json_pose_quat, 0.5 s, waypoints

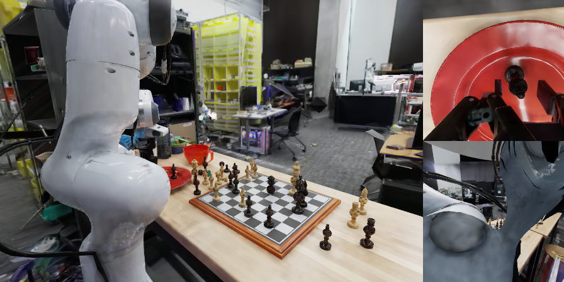R 292 437 57, 0 -1 -100, 10 99 -1, 42. Camera -100 -405 431, 64 73 -26, 75 -66 -3
{"arm": {"position": [0.292, 0.437, 0.057], "rotation": [0.000, 0.051, 0.999, -0.005], "gripper": 0.042}}

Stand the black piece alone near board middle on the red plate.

{"arm": {"position": [0.373, 0.334, 0.149], "rotation": [-0.001, -0.023, 1.000, 0.001]}}
